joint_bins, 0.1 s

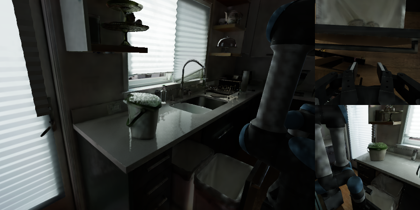R joints -281 -86 150 -150 -80 -112, 119 -309 -14, 19 5 -98, 17 -99 -1, 38. Camera -34 624 479, 75 -59 -30, -62 -79 3

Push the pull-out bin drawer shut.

126 127 130 127 129 127 114
